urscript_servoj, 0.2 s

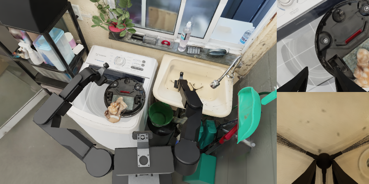R joints -65 23 89 -24 -93 -11 42, 653 -357 -177, 38 -7 -92, -18 -98 0, 24. L joints 97 -52 -86 90 92 -11 -71, 517 230 184, 35 -32 -88, -76 -65 -7, 40. Camera -96 20 1117, 48 -1 -88, -4 -100 -1
servoj([-1.1264, 0.4004, 1.5476, -0.4274, -1.6298, -0.1921, 0.7364]) # right
rq_move(193) # right
servoj([1.6903, -0.9138, -1.5028, 1.5763, 1.6121, -0.1956, -1.2370]) # left
rq_move(153) # left

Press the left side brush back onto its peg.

servoj([-1.1456, 0.4196, 1.5482, -0.4668, -1.6274, -0.2155, 0.7531]) # right
rq_move(255) # right
rq_move(150) # left
